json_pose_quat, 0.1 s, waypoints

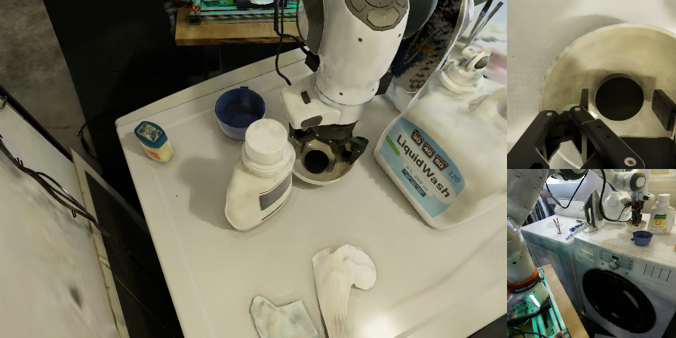R 728 71 30, -2 -1 -100, 52 85 -2, 61. Camera 1047 -65 595, -46 1 -89, 4 100 -1
{"arm": {"position": [0.728, 0.071, 0.030], "rotation": [0.011, -0.270, -0.963, 0.007], "gripper": 0.061}}

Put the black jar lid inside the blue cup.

{"arm": {"position": [0.731, 0.071, 0.018], "rotation": [0.001, -0.273, -0.962, 0.001], "gripper": 0.060}}
